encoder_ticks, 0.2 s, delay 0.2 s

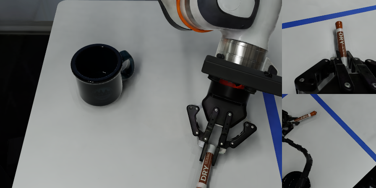R joints 23 64 -39 -84 -9 113 -56, 576 -234 15, -44 -64 -63, -83 56 1, 18. Camera 385 -496 618, 13 58 -80, 97 -22 0
2313,2772,1607,1087,1941,3329,1410,18

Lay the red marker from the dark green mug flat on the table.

2306,2773,1615,1097,1949,3335,1411,0
